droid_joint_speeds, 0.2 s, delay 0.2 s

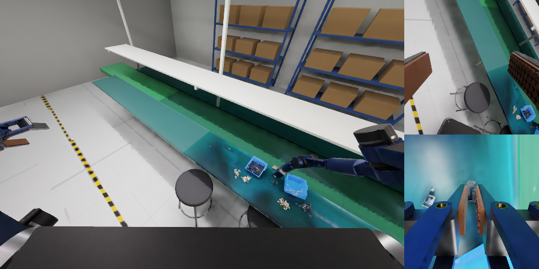R joints -49 66 -26 103 21 -34, 543 -537 32, 31 -9 -95, 61 -74 27, 8. L joints -87 -90 -150 110 -119 157, 332 531 660, 77 1 -64, 38 -81 44, 75. Torso joints 328. Base. Camera 20 1 968, 71 0 -70, 0 -100 0

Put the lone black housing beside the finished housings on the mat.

[0.00, 0.02, 0.01, 0.00, 0.00, -0.01, 0.96, 0.00, 0.00, 0.00, 0.00, 0.00, 0.00, 0.00, 0.000, 0.000, 0.000, 0.00]
